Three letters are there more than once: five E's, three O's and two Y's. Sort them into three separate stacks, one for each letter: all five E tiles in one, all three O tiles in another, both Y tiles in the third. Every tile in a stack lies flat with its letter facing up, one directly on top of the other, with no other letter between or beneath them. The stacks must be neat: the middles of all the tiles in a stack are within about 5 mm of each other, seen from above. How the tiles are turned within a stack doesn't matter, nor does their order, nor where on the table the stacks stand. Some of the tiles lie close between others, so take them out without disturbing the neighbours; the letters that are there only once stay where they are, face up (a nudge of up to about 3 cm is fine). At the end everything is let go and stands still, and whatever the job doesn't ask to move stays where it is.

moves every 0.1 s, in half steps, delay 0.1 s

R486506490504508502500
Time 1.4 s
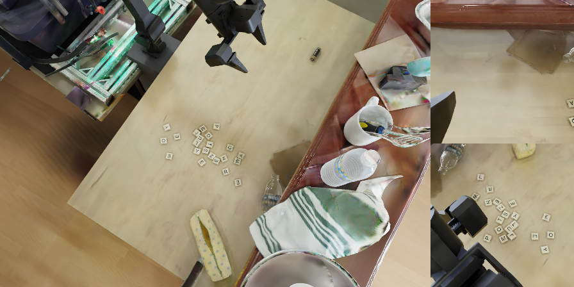C576 R528659342563565458447497415087

R471510481506516504500
R447520462512532506500
R428526448518544507500
R410534435522556511500
R400538429524560513500
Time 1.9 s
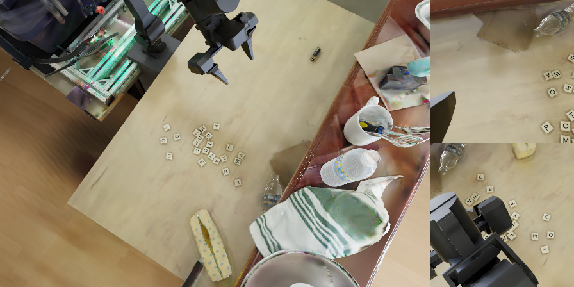C576 R516663334548573451428501431086

R394540427526564513500
R396540427526564513500
R406534435522556511500
R416530442520550509500
R441520460514536508500
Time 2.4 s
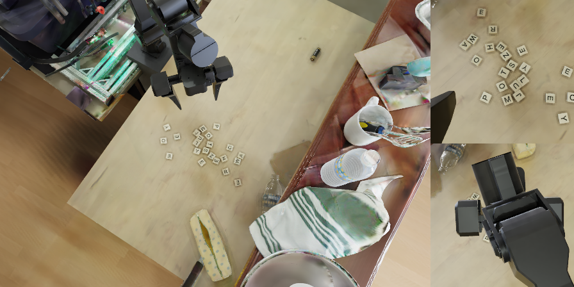C576 R491673316512587452403501477086

R459514473510526506500
R482506487504512502500
R494500496
hold
hold
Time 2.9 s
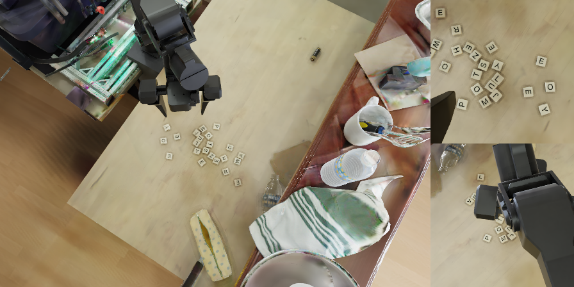C576 R484675311502590457400499492086

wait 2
R494514498504500500460
R488528496508500500460
R476554495516500502460
R468572493522500503479
R460592489528500503500
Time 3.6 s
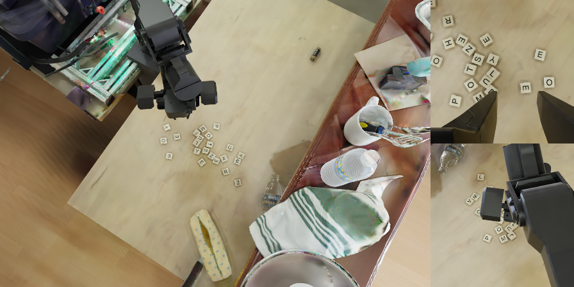C576 R480682311502593464400499493029

R458602489532500503500
R454606489532500503500
R454606489532500503500
R458594491530500501500
R458580491526500501500
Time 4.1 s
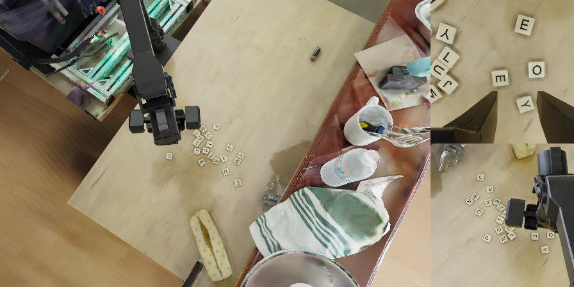C576 R469708309500600490400499493027

R468554491518500501500
R476534493512500502500
R488514496
R496506498
hold
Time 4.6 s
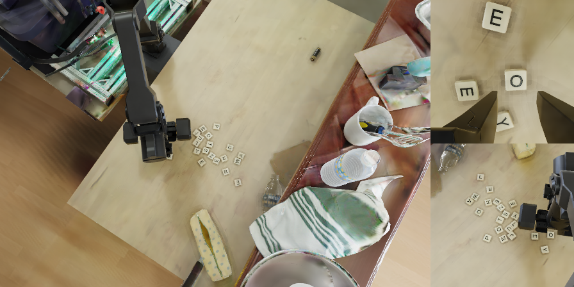C576 R463718308499600503400499493027

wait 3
R500510500498496500500
R498520500498494498500
R498528498
R498530498498496500500
R498524500
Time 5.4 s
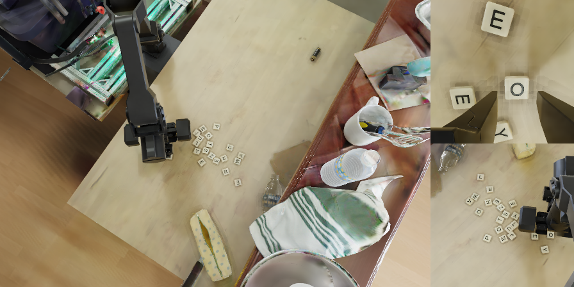C576 R463722307500600501400500490027

R498518502
R500510500
R500506500
R500504500502500500485
R500502500502500500485
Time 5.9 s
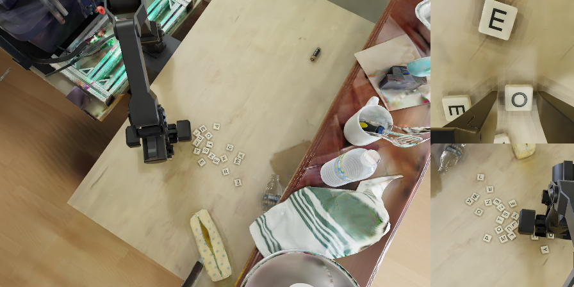C576 R463725307500600501401500489022

R500500500500500500495
hold
hold
hold
R500500500500500500507
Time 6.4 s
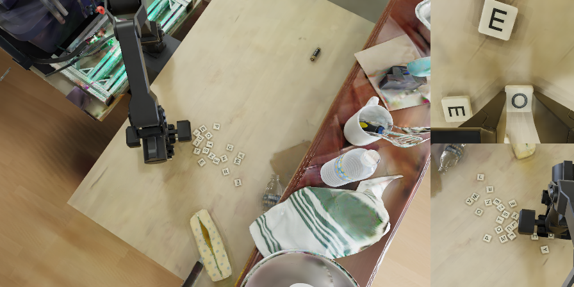C576 R463725307500600501401500489015

R500492500
R500486500
R516472502500488500500
R532462505500478500500
R576462512498460500500
R611468519498450500500
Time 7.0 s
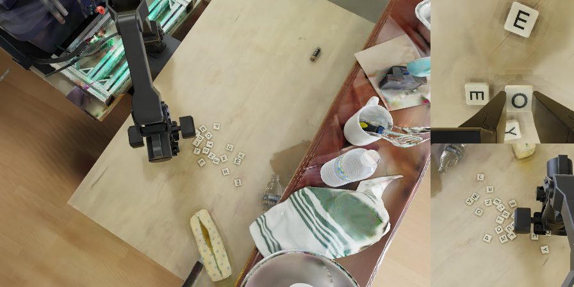C576 R468720308500600501402500479015

R627484522500444500500
R625494520500446500500
R596506515500458500500
R570510510498470500500
R532508505500486500500
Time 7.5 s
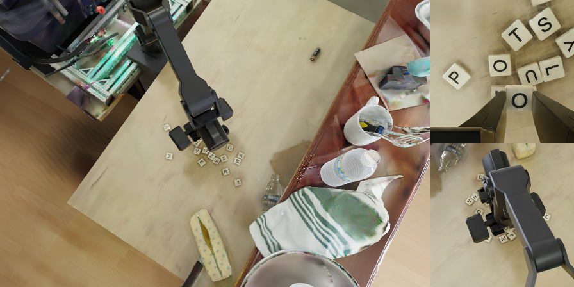C576 R495717313500600501420500440015

R510502500
hold
hold
hold
hold
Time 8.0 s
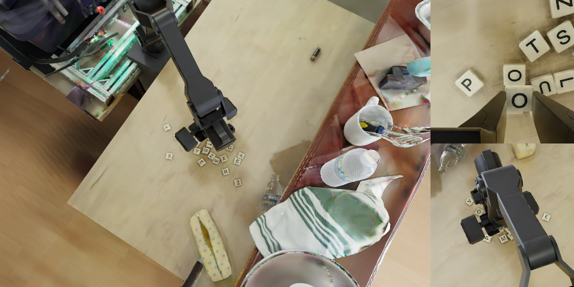C576 R497718313500600501422500437015

R504510498
R508522494
R506528494
R504528494
R502520498
R500512500
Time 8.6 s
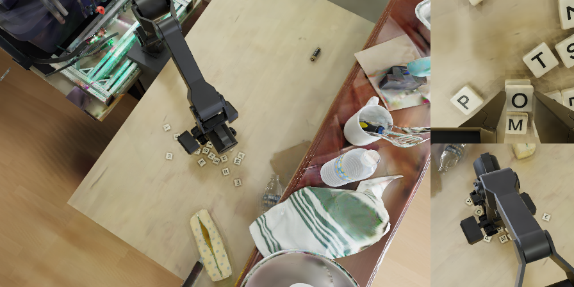C576 R499723312500600501423500437015

R500504500500500500514
R500502500500500500514
R500502500500500500508
hold
hold
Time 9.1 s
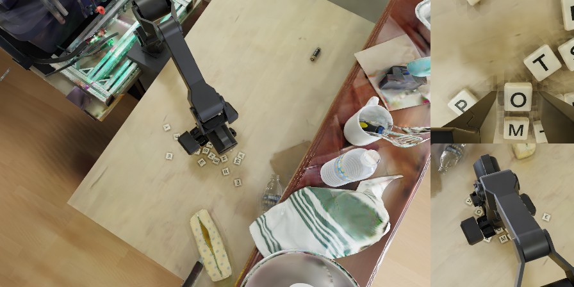C576 R499724312500600501423500437028

hold
R500494500
R500488500
R508478496498488500500
R514472492498476500500
R535474481498456502500
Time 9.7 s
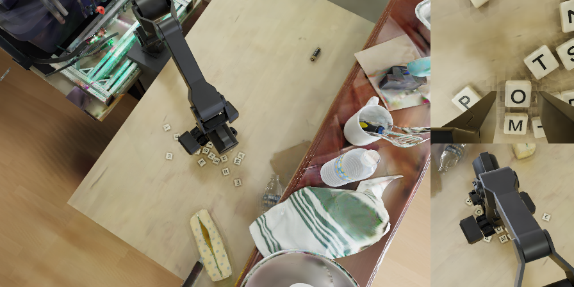C576 R500721311500600501425500433028

R551478470498444502500
R561488466498438502500
R561496464498438502500
R547504473500452502500
R533506481500464502500
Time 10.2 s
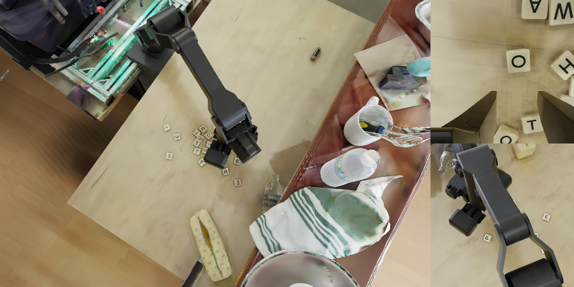C576 R512718304499600500465500406028

R516504492500484500500
R504500496
hold
hold
hold
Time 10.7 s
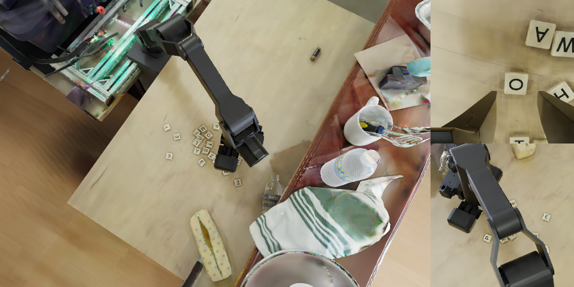C576 R515719303499600501476500403028

R502508500500504500500
R502520498498508500500
R500526498498508500500
R498528498500506500500
R500520498
R500512500
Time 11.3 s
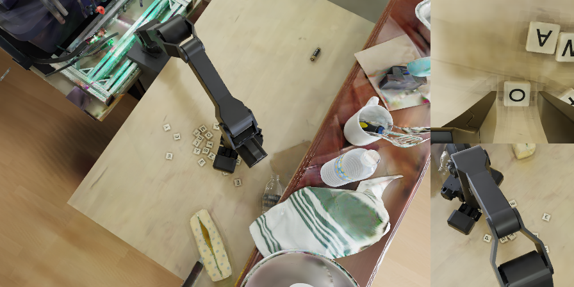C576 R515724302499600500471500404028

R500506500500500500484
R500504500500500500484
R500500500500500500495
hold
hold
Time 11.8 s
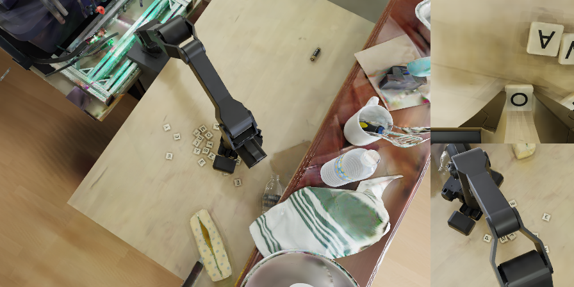C576 R515725302499600500471500404015

hold
R500492500
R500486500
R496474502500510500500
R490466506500520498500
R467464521500538498500
R445468534502550498500
